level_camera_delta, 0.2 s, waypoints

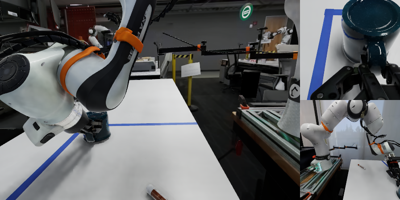R -220 254 506, 0 68 73, 100 1 -1, 25. Camera 310, -1 28 96, 100 4 0

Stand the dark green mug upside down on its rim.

R502510508503501498519
